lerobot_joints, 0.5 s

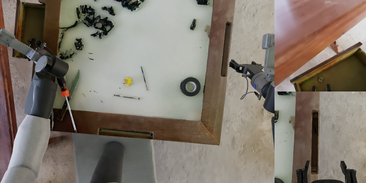R joints -5 78 -8 -83 87 49 -9, 424 -552 97, 42 -8 -91, -19 -98 0, 69. L joints -34 -3 22 -46 -52 7 66, 574 256 -8, 43 54 -72, 78 -62 0, 25. Camera 379 -132 965, -3 -3 -100, -9 -100 3
{"right_j1.pos": -5.2, "right_j2.pos": 78.1, "right_j3.pos": -8.4, "right_j4.pos": -83.1, "right_j5.pos": 87.1, "right_j6.pos": 49.3, "right_j7.pos": -9.0, "right_grip.pos": 99, "left_j1.pos": -33.9, "left_j2.pos": -3.0, "left_j3.pos": 22.1, "left_j4.pos": -45.7, "left_j5.pos": -52.2, "left_j6.pos": 6.6, "left_j7.pos": 66.3, "left_grip.pos": 35}

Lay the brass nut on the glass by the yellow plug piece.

{"right_j1.pos": -5.2, "right_j2.pos": 78.1, "right_j3.pos": -8.4, "right_j4.pos": -83.1, "right_j5.pos": 87.1, "right_j6.pos": 49.3, "right_j7.pos": -9.0, "right_grip.pos": 100, "left_j1.pos": -37.4, "left_j2.pos": -3.2, "left_j3.pos": 22.0, "left_j4.pos": -37.4, "left_j5.pos": -52.5, "left_j6.pos": 4.2, "left_j7.pos": 61.9, "left_grip.pos": 35}
